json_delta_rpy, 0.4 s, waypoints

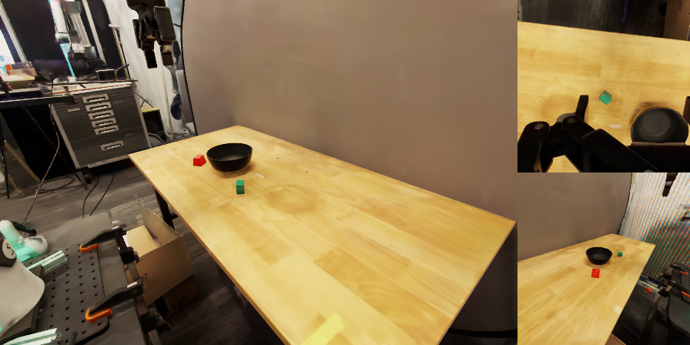R 410 108 380, -3 -8 -100, -17 98 -7, 83. Camera 264 -534 417, 46 76 -45, 84 -54 -6

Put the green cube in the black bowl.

{"arm": {"position": {"x": 37.1, "y": -4.5, "z": -62.7}, "rotation": {"roll": 1.0, "pitch": -0.4, "yaw": -9.2}}}
